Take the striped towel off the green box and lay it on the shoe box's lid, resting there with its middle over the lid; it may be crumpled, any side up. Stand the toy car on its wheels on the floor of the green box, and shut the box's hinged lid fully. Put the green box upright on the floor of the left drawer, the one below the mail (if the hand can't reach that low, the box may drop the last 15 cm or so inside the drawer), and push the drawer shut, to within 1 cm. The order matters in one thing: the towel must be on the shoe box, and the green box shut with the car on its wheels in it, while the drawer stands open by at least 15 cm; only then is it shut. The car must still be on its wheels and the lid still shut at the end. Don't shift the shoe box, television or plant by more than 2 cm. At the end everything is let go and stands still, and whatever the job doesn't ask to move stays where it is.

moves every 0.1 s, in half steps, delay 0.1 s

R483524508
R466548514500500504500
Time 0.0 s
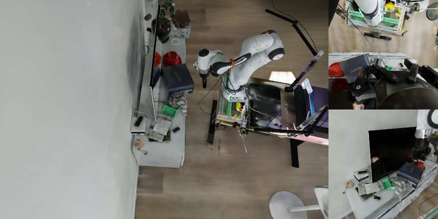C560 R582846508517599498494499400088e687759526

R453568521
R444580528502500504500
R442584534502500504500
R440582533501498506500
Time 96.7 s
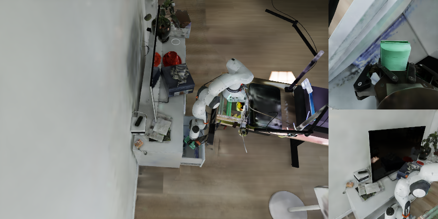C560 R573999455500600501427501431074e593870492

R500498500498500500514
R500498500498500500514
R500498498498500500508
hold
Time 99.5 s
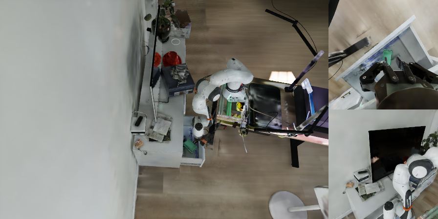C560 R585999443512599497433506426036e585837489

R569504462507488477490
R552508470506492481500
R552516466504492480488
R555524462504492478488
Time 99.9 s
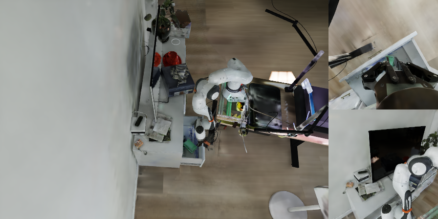C560 R595999437521598499440513421024e584838491

R566526451505490474490
R551526462506494481500
R553530458506492479489e518554484
R557536458506492479489
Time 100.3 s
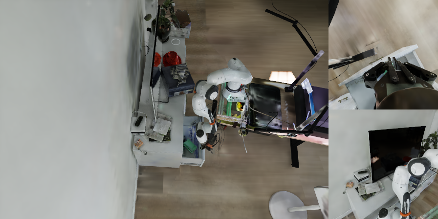C560 R603999431530595501445518418013e583843492

R564538453507490477489
R551562462506492481500
R535584472506494487500
R516602488507498491500e556598464
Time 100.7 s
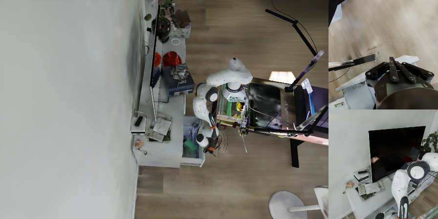C560 R611999425540592502452523415002e585849491

R504610496507500495500e563598463
R490596501508500499498
R480578502508500501498
R469552505508500501498
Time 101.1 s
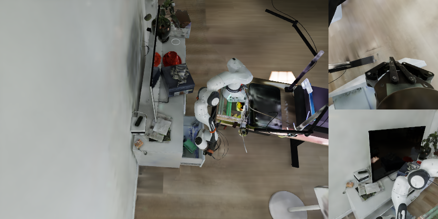C560 R613999423543590502454524415002e591861489

R463534506508500501498
R459522507508500503498e525508473
R459516509509500505498e524498467
R448514512510496515498
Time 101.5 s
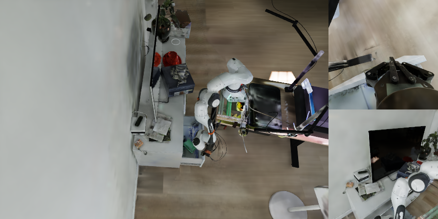C560 R608999423543590502453524415002e593865489

R430514514511494525498
R412512514510492533498
R398512514510496539498
R392510516509496543498e537472444
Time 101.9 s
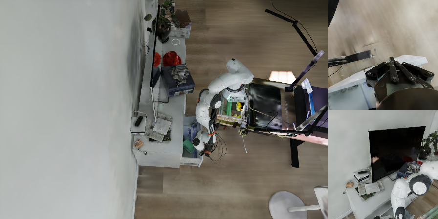C560 R603999423537593504455521413002e595864485

R390508516511496546498e541474440
R392504514511498546498
R398502512511498546498
R400500511509500543498
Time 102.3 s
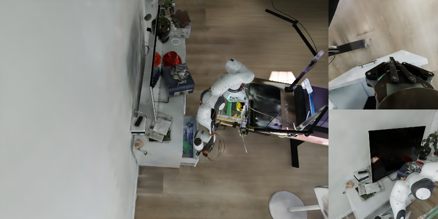C560 R590999425518598506455514412002e599861479

R400498511507498543498
R398496510507498543498
R396494508507498543498
R395494506507498541498
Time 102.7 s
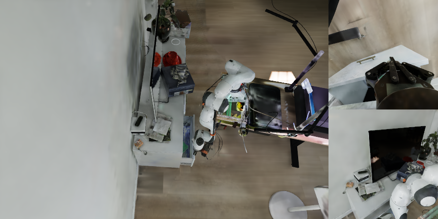C560 R580999427501600508456508411002e604860474

R393492502505498541498
R392494498504498539498
R394496496502498538498
R400496493500498534498
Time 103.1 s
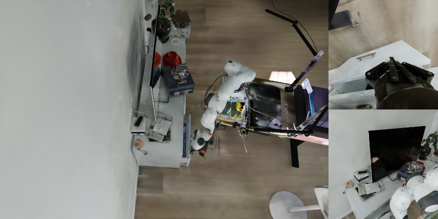C560 R570999429488599511456505410002e608861471

R407498489501498528498
R415498486499498522498
R419498485500500516498
R438498483498500514498
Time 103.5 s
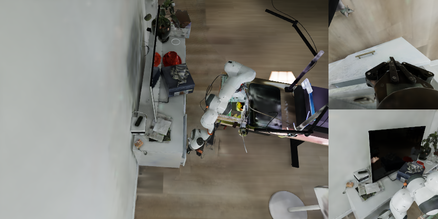C560 R558999431477597511458501409002e609864471

R454498483499502510498
R466496482501500510498
R476496481501500508498
R476496483501500508498
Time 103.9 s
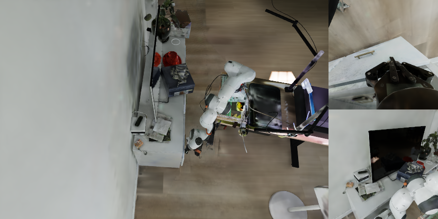C560 R554999431475596511457499410002e609866472

R476494483501500508498
R500484482501500508498
R524474481501500506498
R544444483500502502524
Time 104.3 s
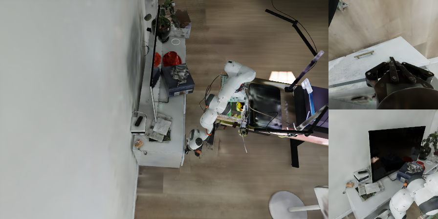C560 R554999430474596511458499409002e609866472

R562414485498504496524
R569382494499506488540
R570358502500506484540
R574344508501508478540
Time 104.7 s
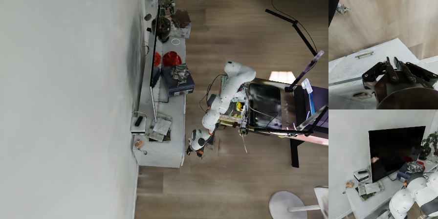C560 R558999426474596510458498409022e611860468

R569376512500506480540
R577376515501504478540
R566412520502502482538
R556438519502500486529
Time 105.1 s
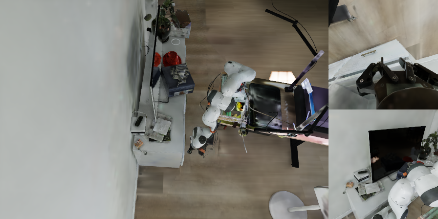C560 R562999425480597510455500411064e608840465

R546460517503500488520
R539474514503500490510
R535482510501498492500
R531482508501498494500
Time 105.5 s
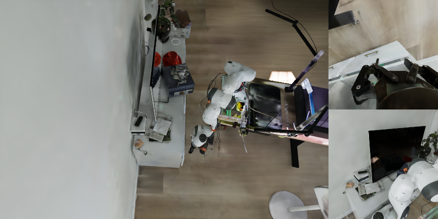C560 R565995426483598510455502411088e608834465

R525484507
R518486504
R508492503
hold
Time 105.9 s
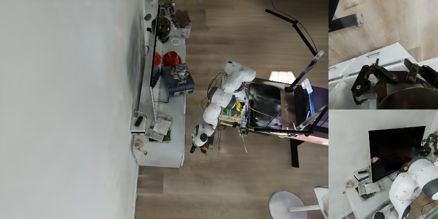C560 R568993427485598511455503411088e607831465

hold
R498504500
R496506498
R496504498
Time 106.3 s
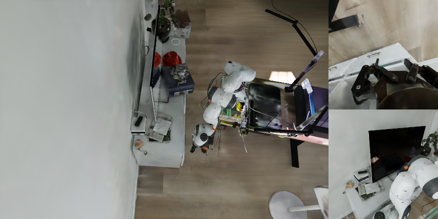C560 R569992427485598511455503411088e607830465

R496504496
R496504496
R496504498
R496504498
R496506498
R496506500
R496506500
R496506500
R496504498
R498504496
R498502496
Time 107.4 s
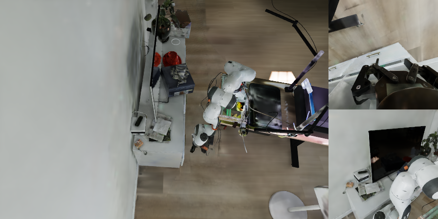C560 R569993428485598511455503411088e607830465

hold
hold
hold
hold
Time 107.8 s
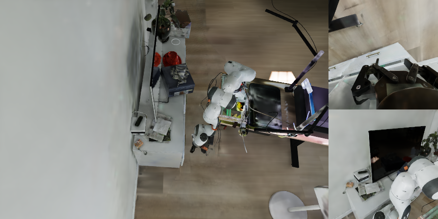C560 R568993427485598510456503410088e607831465

hold
hold
hold
hold
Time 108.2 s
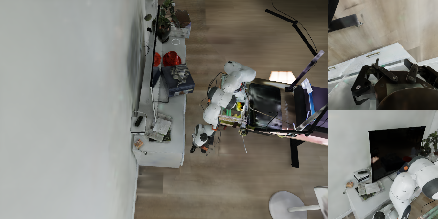C560 R568993427485598510456503410088e607831465

done
